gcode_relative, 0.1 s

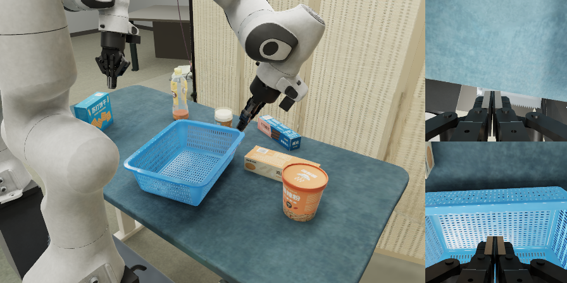R 464 -302 227, -10 44 -89, -97 -24 -1, 1. L 354 146 272, -27 -9 -96, 27 -96 2, 1. Camera -188 -780 626, 65 58 -49, 67 -74 -1

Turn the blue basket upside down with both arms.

T1 G91 G1 X5.0 Y-1.7 Z-5.5 A0.9 B0.3 C0.5 S0.0
T2 G91 G1 X2.1 Y-6.8 Z-5.0 A-0.7 B1.1 C7.4 S0.1
